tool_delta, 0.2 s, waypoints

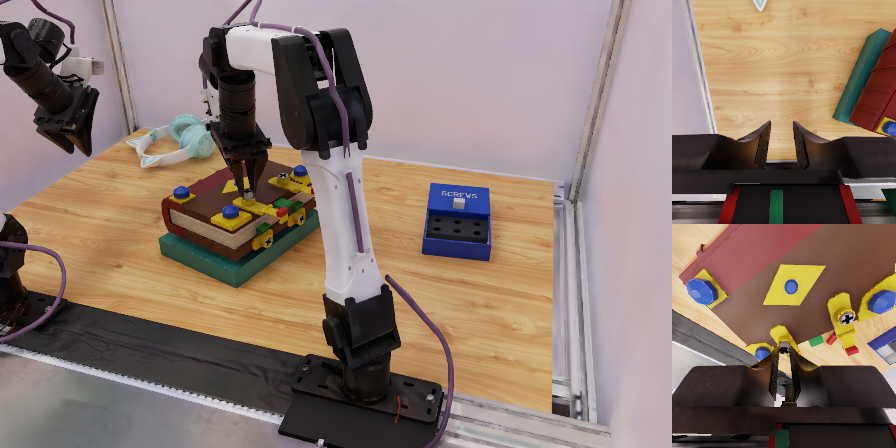R -156 464 894, -10 97 24, 90 -1 44, 16. L -479 442 1012, 18 82 55, 95 0 -31, 35. Camera 623, 0 52 86, 100 0 0

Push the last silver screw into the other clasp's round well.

R501501496501502501484 L500500500500500500501
